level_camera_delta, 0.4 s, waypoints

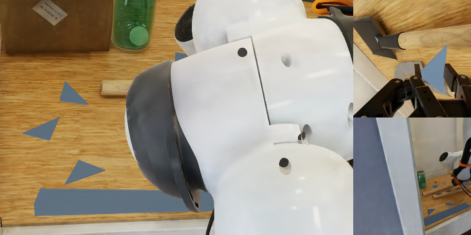R 321 798 708, 65 73 20, -73 53 44, 37. Camera 870, 11 77 63, 99 -14 0

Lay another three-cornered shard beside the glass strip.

R483506491497503502463
